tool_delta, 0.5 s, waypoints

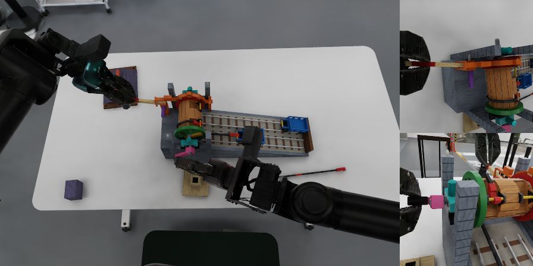R -79 702 209, -77 52 37, 54 84 -7, 13. L -219 681 398, 56 83 -6, -10 0 -100, 7. Camera 860, -3 92 39, 100 4 0

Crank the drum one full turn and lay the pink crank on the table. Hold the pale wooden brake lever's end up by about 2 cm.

R504497502504500497487 L501500499502496498493
